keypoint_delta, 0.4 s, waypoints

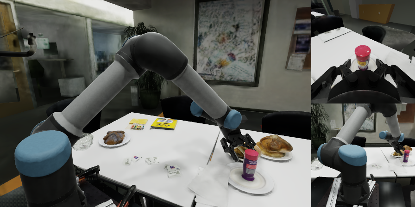R 361 426 639, 23 57 -79, -96 -1 -29, 85. Camera 512, -1 28 96, 100 2 0

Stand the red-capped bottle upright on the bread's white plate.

R493476526505500502496502499
